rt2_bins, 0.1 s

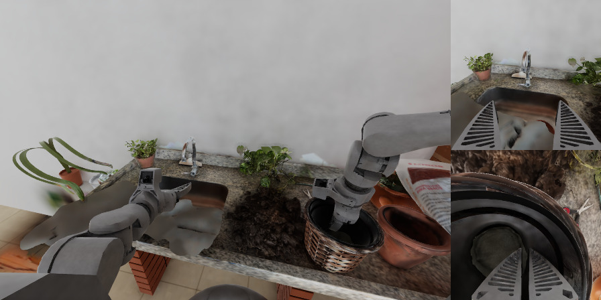R 204 -357 80, 23 -15 -96, 82 -50 28, 11. L 288 214 185, 92 -3 -40, -2 -100 1, 119. Base. Camera -237 23 608, 89 0 -46, 0 -100 1

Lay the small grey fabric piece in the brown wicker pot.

0 124 129 136 128 129 128 228 128 128 128 128 128 128 3 128 128 128
